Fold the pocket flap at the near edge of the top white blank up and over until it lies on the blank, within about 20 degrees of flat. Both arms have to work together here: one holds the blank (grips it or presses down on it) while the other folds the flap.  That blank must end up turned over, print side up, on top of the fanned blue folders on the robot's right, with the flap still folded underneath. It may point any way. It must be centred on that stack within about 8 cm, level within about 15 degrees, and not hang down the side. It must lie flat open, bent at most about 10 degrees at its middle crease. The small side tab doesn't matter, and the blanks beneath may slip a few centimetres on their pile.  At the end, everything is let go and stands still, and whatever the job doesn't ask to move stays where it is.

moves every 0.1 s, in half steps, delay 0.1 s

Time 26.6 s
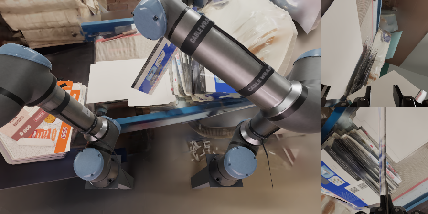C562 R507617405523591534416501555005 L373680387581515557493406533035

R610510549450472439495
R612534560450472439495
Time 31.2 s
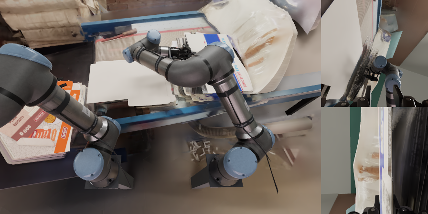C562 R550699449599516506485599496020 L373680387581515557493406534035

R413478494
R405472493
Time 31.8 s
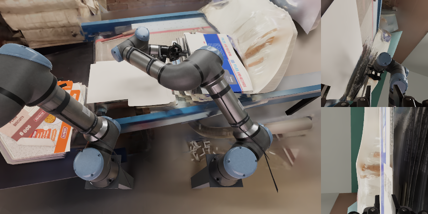C562 R534694448599516506485599496020 L373680387581515557493406534035

R474488497
R485494499
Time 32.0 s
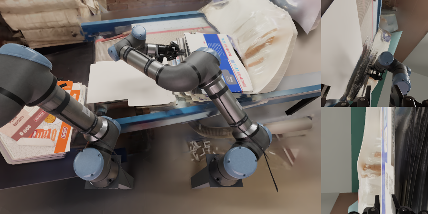C562 R532693448599516506485599496020 L373680387581515557493406534035

R494498500
hold
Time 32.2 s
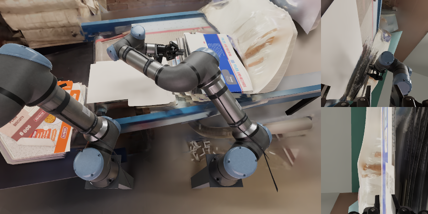C562 R531692448599516506485599496020 L373680387581515557493406534035

hold
hold
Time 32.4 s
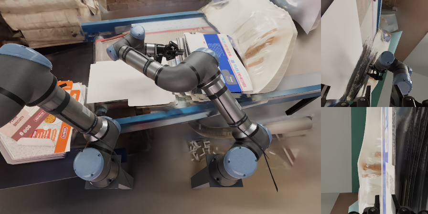C562 R531692448599516506485599496020 L373680387581515557493406534035

hold
hold
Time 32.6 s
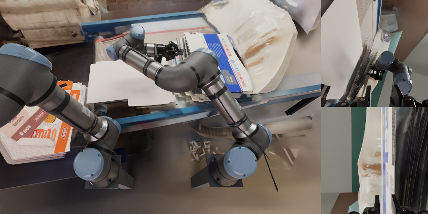C562 R531692448599515506485599495020 L373680387581515557493406534035

hold
hold
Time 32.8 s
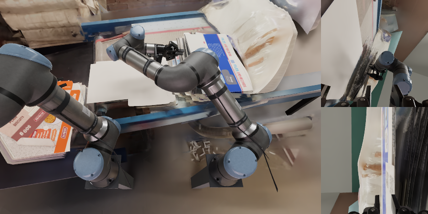C562 R531692448599515506485599495020 L373680387581515557493406534035

hold
hold
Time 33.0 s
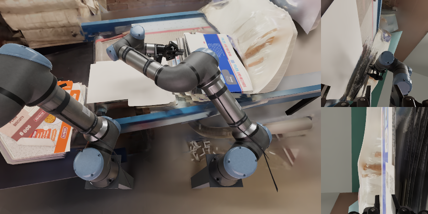C562 R531692448599515506485599495020 L373680387581515557493406534035

hold
hold
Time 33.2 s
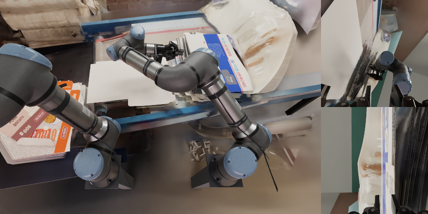C562 R531693448599515506485599495020 L373680387581515557493406534035

hold
hold
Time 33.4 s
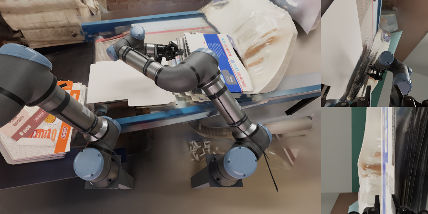C562 R531693448599515506485599495020 L373680387581515557493406534035

hold
hold
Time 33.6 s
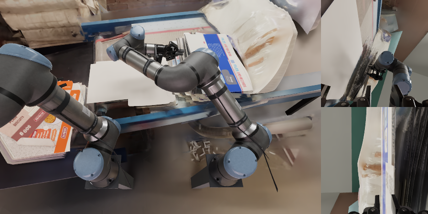C562 R531693448599515506485599495020 L373680387581515557493406534035

done
